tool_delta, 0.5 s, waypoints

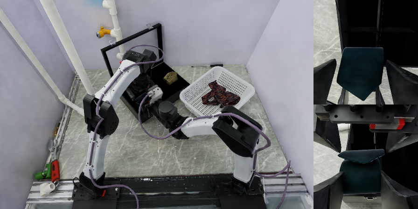R -69 701 503, -60 10 79, 80 -1 61, 51. L -100 688 545, -25 92 30, 79 2 61, 80. Camera 851, -2 82 57, 100 2 0

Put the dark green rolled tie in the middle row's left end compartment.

R499500500500500500481 L484500499499493500501
